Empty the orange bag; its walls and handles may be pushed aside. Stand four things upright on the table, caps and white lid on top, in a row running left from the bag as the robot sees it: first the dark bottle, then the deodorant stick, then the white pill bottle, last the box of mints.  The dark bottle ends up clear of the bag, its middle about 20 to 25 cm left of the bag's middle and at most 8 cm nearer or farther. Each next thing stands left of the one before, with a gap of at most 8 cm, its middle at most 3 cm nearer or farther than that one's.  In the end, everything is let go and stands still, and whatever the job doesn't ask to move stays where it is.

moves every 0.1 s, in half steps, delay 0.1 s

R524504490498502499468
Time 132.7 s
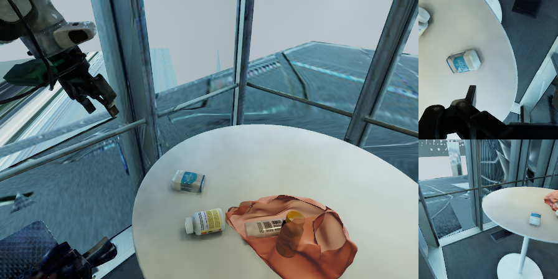C532 R434570391529594518416516552088e380468273

R548510481498504499468
R574516470496506499471
R593520461494506498482
R602522460494506498492
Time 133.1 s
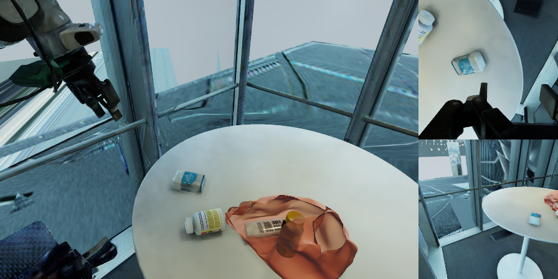C532 R441571388529594516418516555056e381468274

R578518469494504498500
R578518471
R578518471495502496500
R590518466495504496500
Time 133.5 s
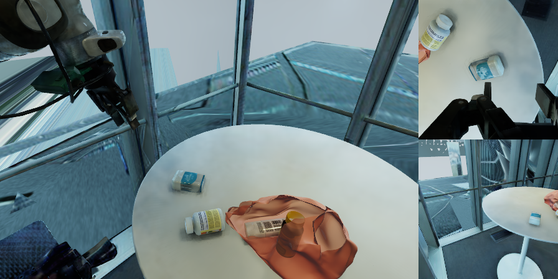C532 R452574383529595512420517557056e383467277

R578516471
R581516472494502498500
R584516471494502498500
R593516469494502498500
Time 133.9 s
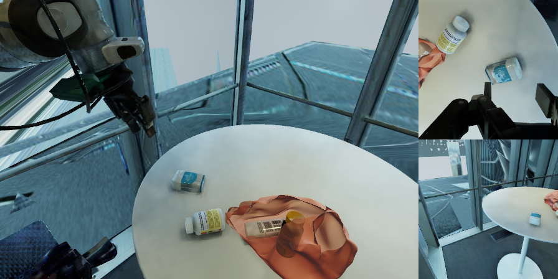C532 R463577378530595509422519560056e386466280

R580514476
R582514477496502499500
R587516476494502498500
R595516470494504498500
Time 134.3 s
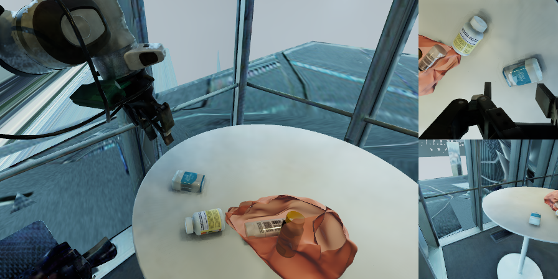C532 R474579373530595506424520562056e391466284

R580514476494502498500
R583516475494502498500
R587518476494502498500
R595518470494504498500
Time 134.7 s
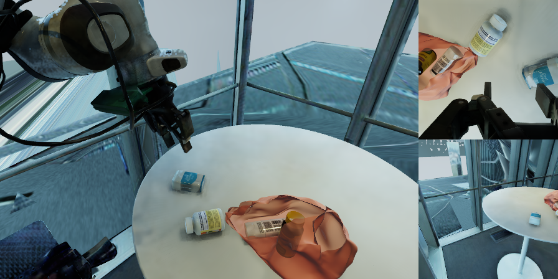C532 R485581369531595502427522564056e396465287

R582516477
R585518475496502499500
R587518474494502498500
R595520470494502498500
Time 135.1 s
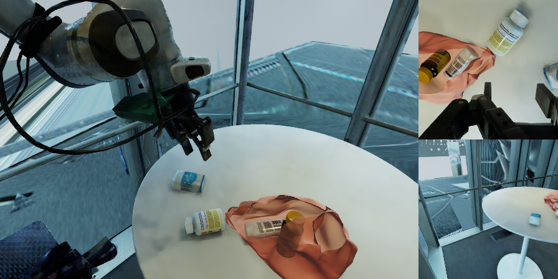C532 R496583364531595499429523567056e403465291

R580516476
R585518475494502500500
R587520474494502500500
R597522469494504500500
